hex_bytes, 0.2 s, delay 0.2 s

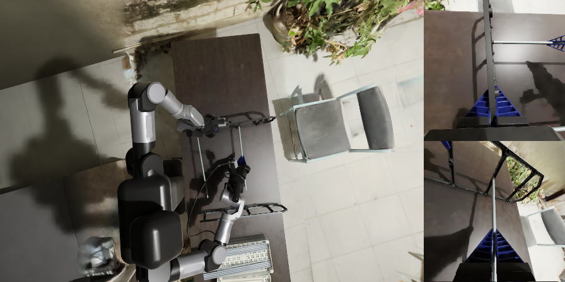R 171 1335 -7, 21 56 80, 89 -45 8, 8. L 22 1301 159, 50 87 3, 11 -3 -99, 10. Camera 1428, -1 100 6, 100 1 0

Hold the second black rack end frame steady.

7AB80A7E58017D1803FFF7FC805808800800800FFF
